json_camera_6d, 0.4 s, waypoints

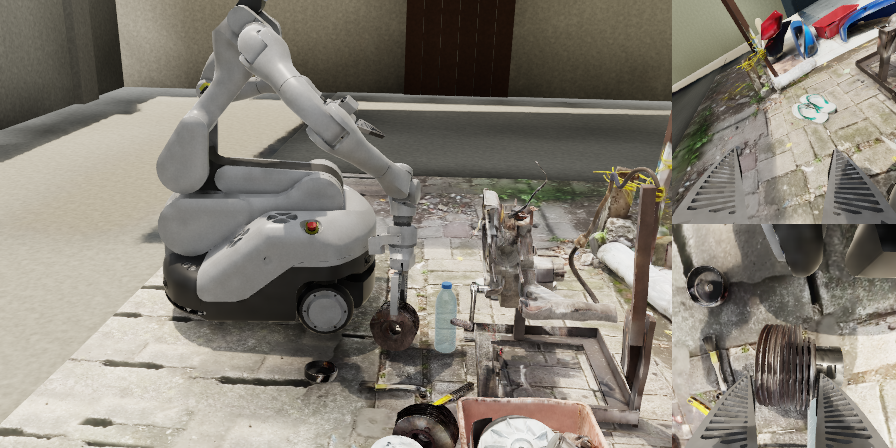R 181 238 2026, -3 99 14, 35 -12 93, 84. L 143 -270 2461, 80 56 23, -29 68 -67, 119. Base. Camera 1056, 0 -94 -34
{"right": {"position": [0.181, 0.238, 2.026], "rotation": [-0.938, -0.073, 0.339, 0.346, -0.120, 0.930], "gripper": 0.084}, "left": {"position": [0.143, -0.270, 2.461], "rotation": [0.532, -0.467, -0.706, -0.288, 0.685, -0.670], "gripper": 0.119}, "base": [0.000, 0.000, 0.000]}

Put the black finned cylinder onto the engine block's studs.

{"right": {"position": [0.161, 0.102, 1.957], "rotation": [-0.911, -0.062, 0.408, 0.413, -0.118, 0.903], "gripper": 0.060}, "left": {"position": [0.143, -0.270, 2.461], "rotation": [0.532, -0.467, -0.706, -0.287, 0.685, -0.670], "gripper": 0.119}, "base": [0.000, 0.000, 0.000]}
